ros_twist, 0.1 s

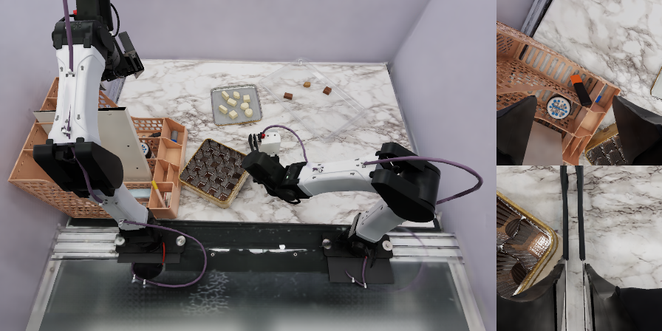R 232 -17 60, 79 21 -57, 19 -98 -10, 19. L 373 377 293, 55 33 -77, 52 -86 0, 86. Camera -189 15 839, 48 1 -88, 2 -100 0

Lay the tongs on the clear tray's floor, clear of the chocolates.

right_twist: {linear: {x: 0.112, y: -0.048, z: 0.093}, angular: {x: 0.15, y: -0.11, z: 0.26}}
right_gripper: {position: 0.018}
left_twist: {linear: {x: 0.000, y: 0.000, z: 0.000}, angular: {x: 0.00, y: 0.00, z: 0.00}}
left_gripper: {position: 0.086}
